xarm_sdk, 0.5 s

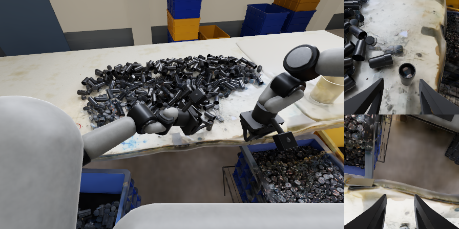R 396 -192 541, -1 1 -100, -28 96 1, 33. L 483 -49 528, 37 -79 -49, -92 -40 -3, 44. Base. Camera 65 58 972, 71 0 -71, 0 -100 0
right.set_servo_cartesian([396.0, -191.6, 540.8, 179.5, -0.3, -163.6])
right.set_gripper_position(316)
left.set_servo_cartesian([483.3, -49.1, 528.3, -176.2, -60.9, -69.6])
left.set_gripper_position(418)
base.move(0.0, 0.0, 0.0)

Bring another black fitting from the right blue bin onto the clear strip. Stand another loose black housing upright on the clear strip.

right.set_servo_cartesian([321.8, -290.1, 488.1, 179.9, 0.0, -182.9])
right.set_gripper_position(315)
left.set_servo_cartesian([500.1, -53.9, 540.7, -177.0, -34.1, -87.3])
left.set_gripper_position(431)
base.move(-0.2, 0.0, 0.0)
